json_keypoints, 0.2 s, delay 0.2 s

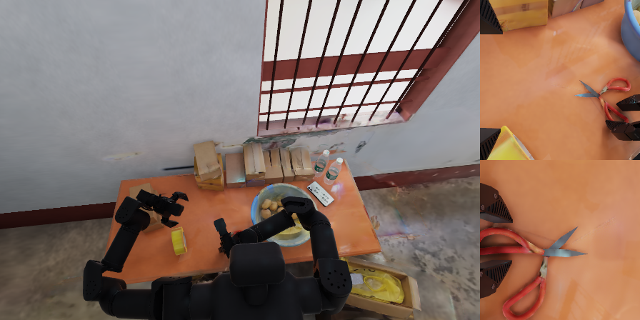R 284 88 18, 22 8 -97, 35 -94 0, 51. L 424 296 176, 21 -35 -91, -83 43 -36, 108. Camera -80 41 1336, 56 -3 -83, -7 -100 -1
{"right": {"points": [256.9, 78.3, 134.1, 271.2, 120.9, 17.3, 296.2, 54.6, 17.7]}, "left": {"points": [399.0, 338.3, 285.3, 370.8, 323.6, 153.1, 476.5, 268.1, 198.5]}}

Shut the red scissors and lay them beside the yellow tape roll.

{"right": {"points": [253.5, 66.4, 178.5, 269.4, 114.8, 63.0, 299.0, 42.5, 63.2]}, "left": {"points": [399.0, 334.1, 284.0, 369.7, 320.9, 151.9, 475.3, 264.1, 196.0]}}
